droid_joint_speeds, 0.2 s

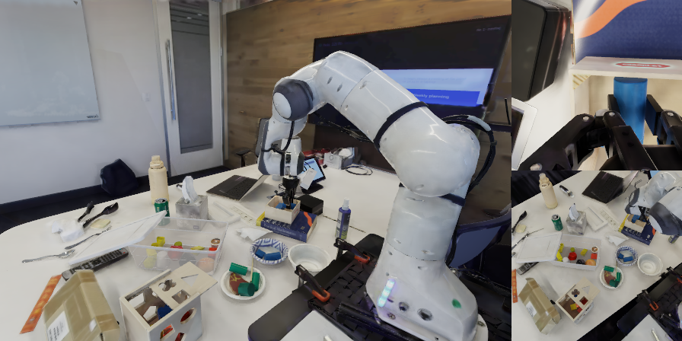R joints 5 58 -30 -103 45 158 -75, 574 -310 102, 7 -18 -98, -35 92 -20, 29. Camera -98 560 650, 68 -65 -33, -68 -73 3

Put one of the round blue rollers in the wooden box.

[-0.04, 0.06, 0.04, 0.05, 0.02, 0.03, -0.01, 1.00]
